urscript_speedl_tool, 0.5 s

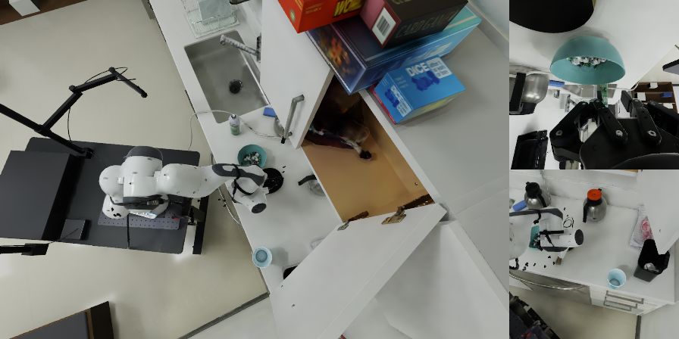R -46 1170 412, -19 58 79, -97 3 -25, 40. Camera 1296, 0 95 31, 100 0 0

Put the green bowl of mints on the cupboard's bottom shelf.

speedl(in_tool([0.011, 0.030, 0.013, -0.12, -0.04, -0.20]), a=5)
rq_move(139)
